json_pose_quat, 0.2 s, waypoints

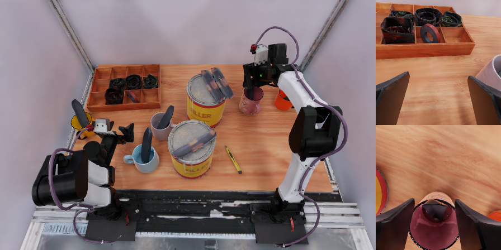R 520 -245 144, 65 29 -70, 38 -92 -2, 58. L 321 305 109, 99 -14 0, -14 -98 13, 86. Camera -118 12 854, 51 2 -86, 2 -100 -2
{"right": {"position": [0.520, -0.245, 0.144], "rotation": [0.085, -0.905, -0.176, -0.377], "gripper": 0.058}, "left": {"position": [0.321, 0.305, 0.109], "rotation": [0.094, 0.705, -0.003, 0.703], "gripper": 0.086}}

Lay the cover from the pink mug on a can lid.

{}
